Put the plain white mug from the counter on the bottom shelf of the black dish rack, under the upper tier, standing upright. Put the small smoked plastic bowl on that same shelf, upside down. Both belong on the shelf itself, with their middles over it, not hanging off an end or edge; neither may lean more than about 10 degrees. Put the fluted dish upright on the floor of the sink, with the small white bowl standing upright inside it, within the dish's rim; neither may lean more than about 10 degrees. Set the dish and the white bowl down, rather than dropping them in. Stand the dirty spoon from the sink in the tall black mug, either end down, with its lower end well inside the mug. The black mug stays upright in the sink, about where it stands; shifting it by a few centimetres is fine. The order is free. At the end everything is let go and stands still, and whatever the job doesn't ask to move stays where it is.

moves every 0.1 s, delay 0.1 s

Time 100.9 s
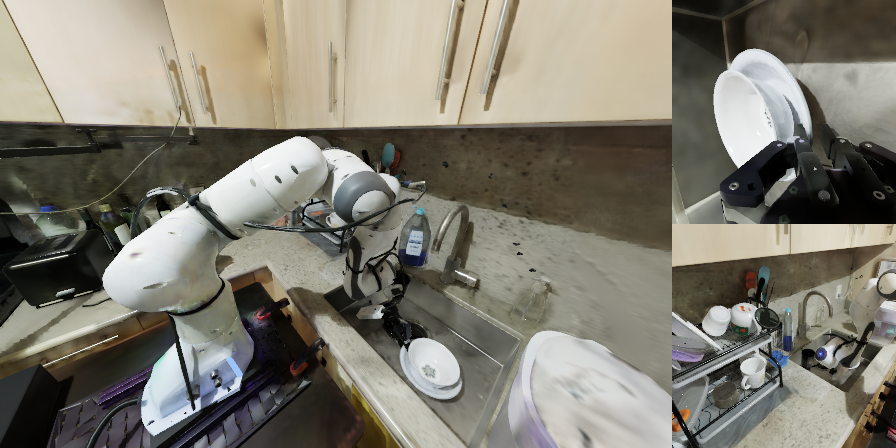C524 R562671361541570441458572556022e503521351

R502495496
R502495496
R502495497
R502495498
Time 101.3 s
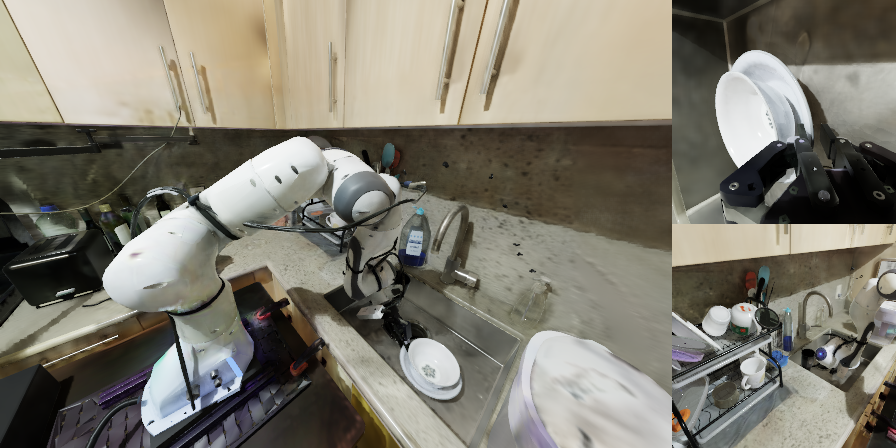C524 R562671360541569441459572555022e503521351

R502496500
R495485509
R489473518
R485460523
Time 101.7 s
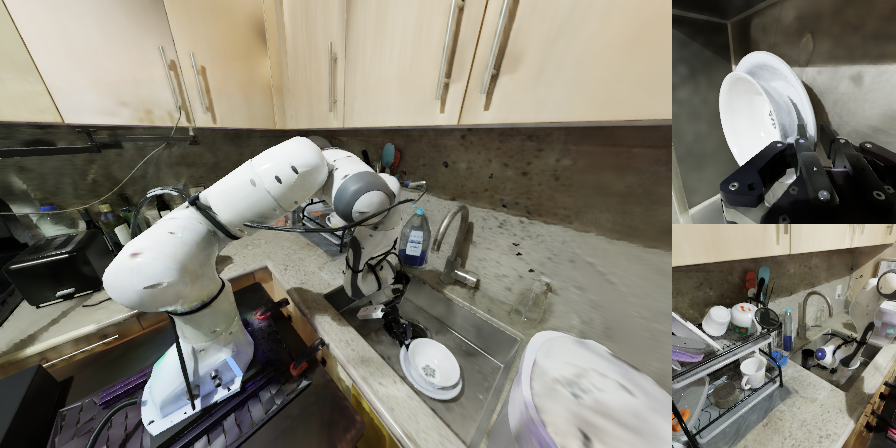C524 R562670361541568440459573554022e503520352

R484449522
R487456513
R490468504
R492481497
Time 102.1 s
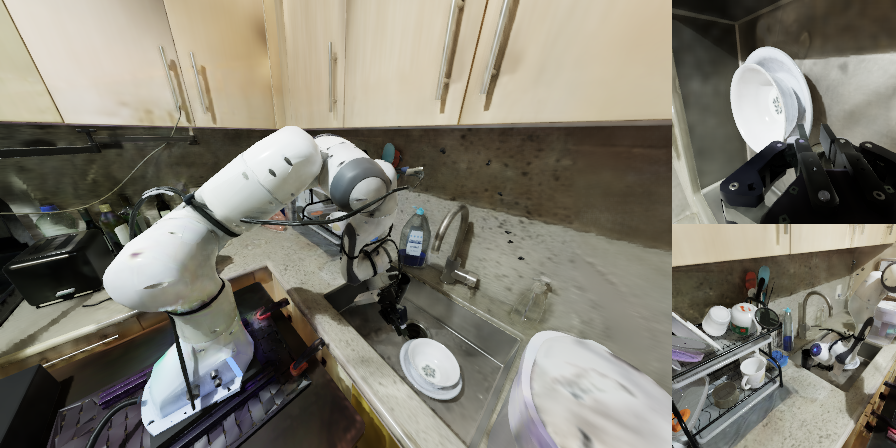C524 R559660368541569440459573555022e501514352

R493490494
R495494495
R498496497
R501497499
